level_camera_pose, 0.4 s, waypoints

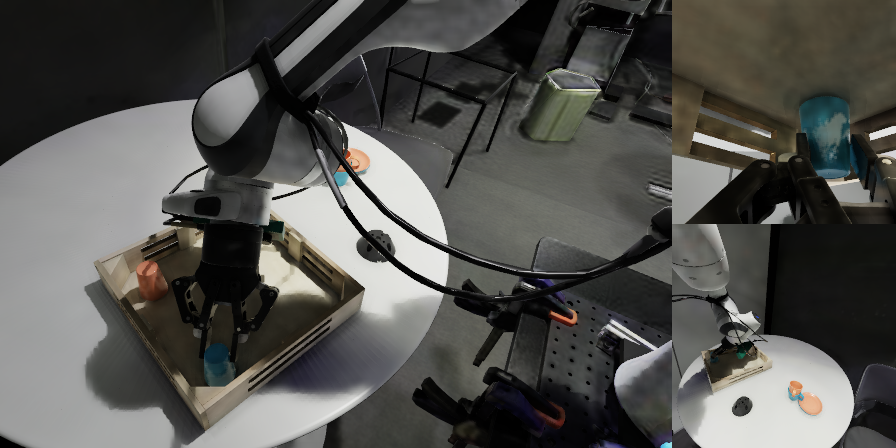R -103 497 278, -4 74 -67, 100 0 -6, 32. Camera 542, 7 68 73, 100 -10 0
R474624320496574433600500494032

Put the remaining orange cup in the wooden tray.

R474624319496574433600500493048
